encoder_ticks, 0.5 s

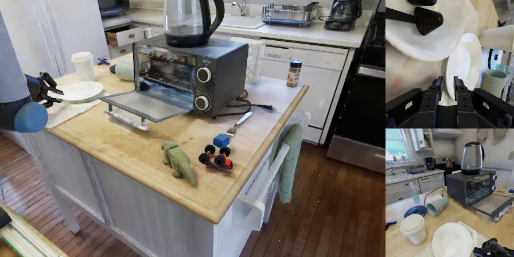R joints -160 -53 147 -236 -94 -87, 414 276 50, 76 21 -62, 59 17 79, 18. Camera 2 -557 419, 70 45 -55, 53 -85 -2
227,1449,3721,-638,984,1053,18

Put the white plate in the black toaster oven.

222,1468,3683,-621,988,1050,30
